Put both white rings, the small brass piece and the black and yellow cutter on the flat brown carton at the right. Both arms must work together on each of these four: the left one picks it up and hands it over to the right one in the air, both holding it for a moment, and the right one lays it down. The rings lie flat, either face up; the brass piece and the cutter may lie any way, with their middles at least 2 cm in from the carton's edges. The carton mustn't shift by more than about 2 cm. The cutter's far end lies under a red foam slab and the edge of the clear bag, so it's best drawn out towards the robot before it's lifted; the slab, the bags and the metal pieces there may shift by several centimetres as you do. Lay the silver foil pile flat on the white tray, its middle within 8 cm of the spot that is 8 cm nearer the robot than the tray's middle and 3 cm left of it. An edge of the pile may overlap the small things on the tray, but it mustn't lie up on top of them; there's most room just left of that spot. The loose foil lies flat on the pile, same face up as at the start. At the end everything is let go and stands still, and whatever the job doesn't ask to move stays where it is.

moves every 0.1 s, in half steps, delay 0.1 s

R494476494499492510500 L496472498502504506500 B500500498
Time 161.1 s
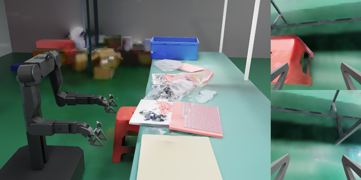C520 R449736637582554483488486402099e331711642 L460737777584554505496515401099e343712789

R485452493495486518500 L494444496505508514500
R488416477491482517500 L498396496505512512500
R488406479491480519500 L498372496507514513500
R494400478491480517500 L508354493509516511500
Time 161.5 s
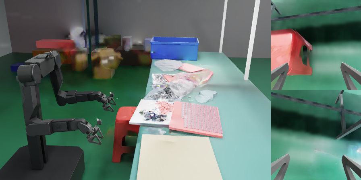C520 R443729636571570491503484401099e332709634 L455729776572569501487516402099e346710792

R496398480491480515500 L511350491509518511500
R492404477489480517500 L517362493511518513500
R490406477491480519500 L523370492511516515500
R492410477491480519500 L535380489509516517460
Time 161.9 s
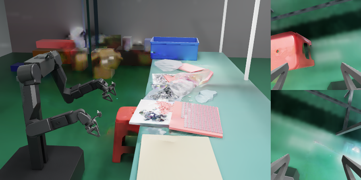C520 R440715634560580498519483403099e337703624 L456707774562578497474517405099e359703800

R492414477491480517500 L543386489509516517460
R492424477491480519500e540410393 L546400504518516521461e643254693
R492432479490480521500e536354349 L544414527530516524482e626244643
R485438465480478526500 L540436519522510520500
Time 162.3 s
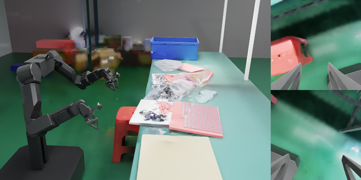C520 R437700632545589506537487408099e346687606 L463684768546588491457513411045e385674821

R486440469482478525500 L535454513515504511500
R489450483488478525460e538346423 L511496507507502510500e521440510
R488456477488478525460 L505510514506500506500e509454513
R489454465486482525460 L506498522506496502500
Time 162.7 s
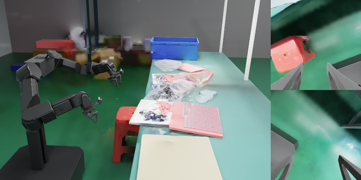C520 R433690629529595506553489416076e352659587 L466679767542591494453516413045e395654827

R492460471490484525477e528370474 L507492515
R496474474491492515493 L505498508e505466510
R498480472491496513500 L505500508e505458512
R491488483493492515500 L503494516
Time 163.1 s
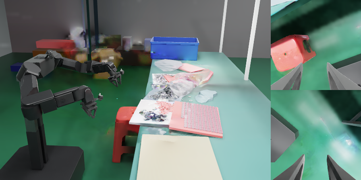C520 R431683626515599504563493423042e357638582 L467679768541591495453516413045e395649828

R498472480493492511500 L503496508
R498474478497496508500 Le503464508
R496490480497498508500 Le505454510
R497492484497498508500e506458502 L500498506
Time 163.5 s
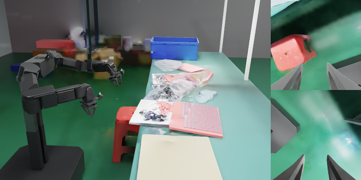C520 R430680625507600503568497427042e359628582 L467679769541591496454517413045e396645829

R497486484497498508500e508454503
R499478482494496506500 L496504496
R497484484496498506500 L498502496e504460506
R499494488 L496504498e502462506
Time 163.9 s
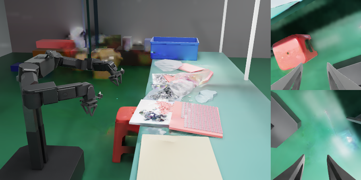C520 R429677623501600501572500430042e361622582 L467679768541591494454515412045e396641830

R501496490 L501494508
R501498492
R501498492
R501498492
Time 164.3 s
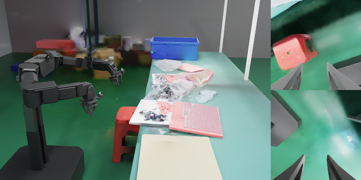C520 R429677623501600501572500430042e361620582 L468678770542591497455518413045e396638830

R501498492e500488500 L496506498
R502496494e500488500
R500496496
L500496498
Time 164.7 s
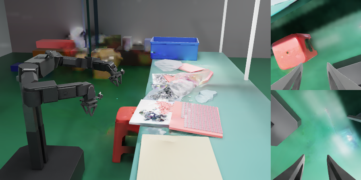C520 R429677622500600500571500430042e361619583 L468679770541591497455517412045e397638830

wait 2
B505499500
B510499500
B515498500
B519498500
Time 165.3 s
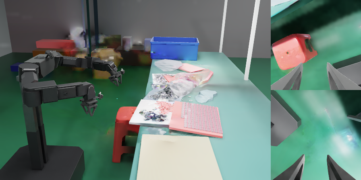C520 R430677622500600500571500430042e362619582 L468679770541591497455517413045e397637830

B520497500
B521497500
B521497500
B521497500
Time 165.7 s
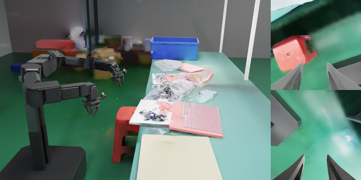C520 R435677621500600500571500430042e367619581 L473678769542591497455517412046e402637830

B520497500
B520497500
B520497500
B520497500
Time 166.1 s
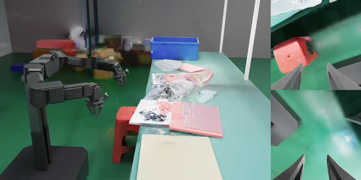C520 R439677620500600500571500430042e371619581 L478678768542591497455517412046e407637829

B521497500
B521497500
B521497500
B520497500
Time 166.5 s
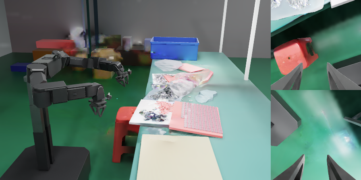C520 R444677619500600500571500430042e376619580 L482678767542591497455517412046e411637828

B520497500
B520497501
B520497500
B521497500
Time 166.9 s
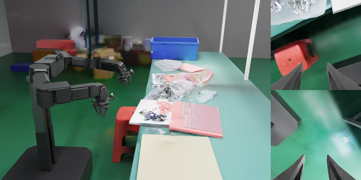C520 R448677618500600500571500430042e380619579 L487678766542591497455517412046e416637827

B521497500
B521497500
B521497500
B520497500
